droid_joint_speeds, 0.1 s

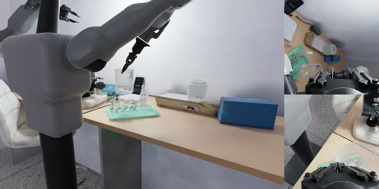R joints 98 36 -118 109 67 -3 -81, 308 -132 244, -24 50 -83, 88 48 4, 4. L joints 115 14 -137 -90 126 34 -87, 369 231 541, 32 -86 -41, 8 -40 91, 32. Camera -453 -680 336, 85 48 -22, 49 -87 0

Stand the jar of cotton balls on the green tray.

[0.01, -0.13, -0.09, 0.12, -0.07, 0.02, 0.01, 1.00, 0.00, 0.00, 0.00, 0.00, 0.00, 0.00, 0.00, 0.64]
